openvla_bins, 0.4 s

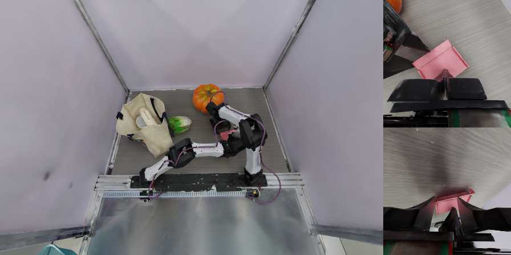R 218 22 1029, 30 32 90, 90 -42 -15, 60. L 274 83 991, 34 -42 84, 93 31 -21, 0. Camera 951, -3 -50 -87

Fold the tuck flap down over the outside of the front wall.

129 128 128 128 128 128 176 128 128 128 128 128 128 0
